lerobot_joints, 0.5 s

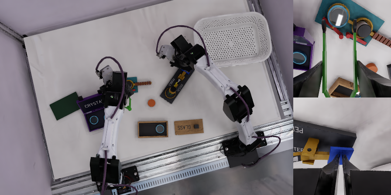R joints 23 131 113 -62 -6 -32, 420 -133 53, 11 14 -98, 82 -58 1, 0. L joints -21 106 86 -54 -12 -37, 365 186 107, 33 8 -94, 32 -95 3, 54. Camera 219 108 1322, 8 -2 -100, -26 -97 0
{"right_j1.pos": 22.6, "right_j2.pos": 131.3, "right_j3.pos": 112.7, "right_j4.pos": -62.3, "right_j5.pos": -5.6, "right_j6.pos": -31.7, "right_grip.pos": 0, "left_j1.pos": -20.6, "left_j2.pos": 106.0, "left_j3.pos": 85.9, "left_j4.pos": -53.9, "left_j5.pos": -12.1, "left_j6.pos": -37.0, "left_grip.pos": 63}

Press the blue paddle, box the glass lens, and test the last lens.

{"right_j1.pos": 22.6, "right_j2.pos": 131.3, "right_j3.pos": 112.7, "right_j4.pos": -62.3, "right_j5.pos": -5.6, "right_j6.pos": -31.7, "right_grip.pos": 0, "left_j1.pos": -20.2, "left_j2.pos": 106.5, "left_j3.pos": 86.2, "left_j4.pos": -53.2, "left_j5.pos": -13.1, "left_j6.pos": -37.2, "left_grip.pos": 59}
